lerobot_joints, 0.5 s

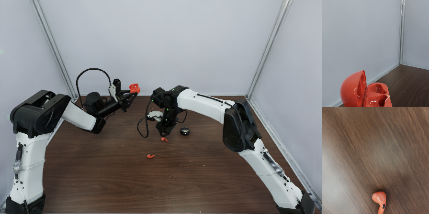R joints 46 145 135 -68 -3 -14, 368 -9 54, 10 18 -98, 87 -50 0, 26. L joints -19 125 62 76 34 -7, 484 132 203, 58 -80 19, -81 -59 -1, 20. Camera -169 2 654, 77 0 -63, 0 -100 0
{"right_j1.pos": 45.7, "right_j2.pos": 144.9, "right_j3.pos": 134.6, "right_j4.pos": -68.4, "right_j5.pos": -3.4, "right_j6.pos": -14.1, "right_grip.pos": 28, "left_j1.pos": -18.9, "left_j2.pos": 124.6, "left_j3.pos": 62.4, "left_j4.pos": 75.5, "left_j5.pos": 34.5, "left_j6.pos": -6.9, "left_grip.pos": 21}

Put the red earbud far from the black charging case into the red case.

{"right_j1.pos": 45.8, "right_j2.pos": 146.7, "right_j3.pos": 133.2, "right_j4.pos": -65.0, "right_j5.pos": -3.1, "right_j6.pos": -14.0, "right_grip.pos": 28, "left_j1.pos": -18.9, "left_j2.pos": 124.6, "left_j3.pos": 62.4, "left_j4.pos": 75.5, "left_j5.pos": 34.5, "left_j6.pos": -6.9, "left_grip.pos": 10}
